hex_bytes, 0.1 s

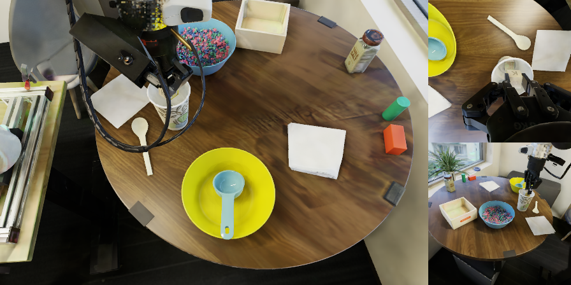R -95 434 348, -3 100 0, -76 -2 65, 29. Camera 563, 0 89 46, 100 0 0

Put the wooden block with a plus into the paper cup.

7FD801838800800800FFF
